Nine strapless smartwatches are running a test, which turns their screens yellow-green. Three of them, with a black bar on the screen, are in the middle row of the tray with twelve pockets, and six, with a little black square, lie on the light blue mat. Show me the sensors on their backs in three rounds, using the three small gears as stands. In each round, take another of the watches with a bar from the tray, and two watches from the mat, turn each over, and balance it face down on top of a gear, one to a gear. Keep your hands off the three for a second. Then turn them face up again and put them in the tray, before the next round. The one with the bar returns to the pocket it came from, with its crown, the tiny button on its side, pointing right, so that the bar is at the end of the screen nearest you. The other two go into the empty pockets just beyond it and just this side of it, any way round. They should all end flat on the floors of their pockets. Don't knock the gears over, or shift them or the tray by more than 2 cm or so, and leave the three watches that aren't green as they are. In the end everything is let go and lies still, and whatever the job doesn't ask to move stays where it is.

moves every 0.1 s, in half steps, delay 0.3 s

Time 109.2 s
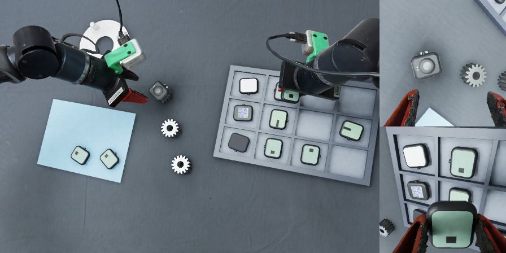C574 R517686297474597502595526480037 L437684304533594499553480417058

R526528506499500482490 L511528506505490517500
R516528500498502490490 L512530502502496510500
R507518501 L507520501
R504508501 L504512498
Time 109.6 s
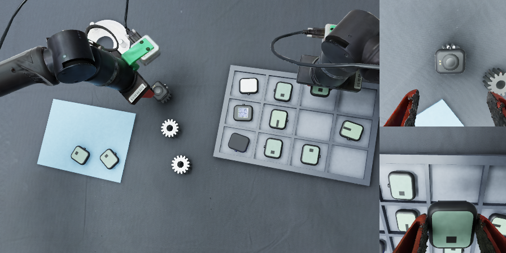C574 R529691299497600501598503479037 L438688306512599508567498425058

L502506501
L500504503
hold
hold
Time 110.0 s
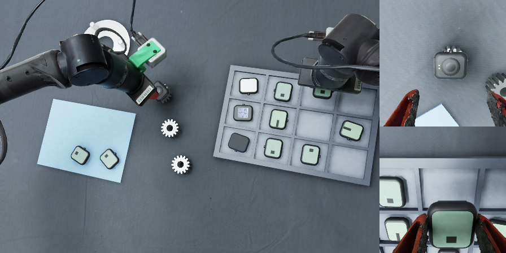C574 R529694299498600500598502478037 L438690306510599509567499426058

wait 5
R500514500 L502514501
R500528500 L503528500
R497554497 L506552499
R494572498500498500490 L508568499
